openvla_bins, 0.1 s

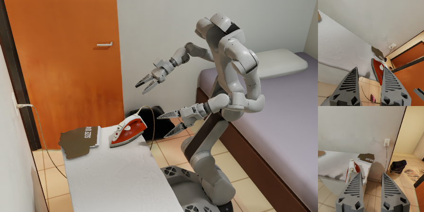R -110 -104 2023, -77 63 -13, -52 -49 70, 75. L 20 109 1727, -88 39 27, -33 -91 26, 94. Camera 1237, 0 -83 -56

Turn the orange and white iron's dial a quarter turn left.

126 134 122 129 125 123 162 121 126 132 139 133 130 203
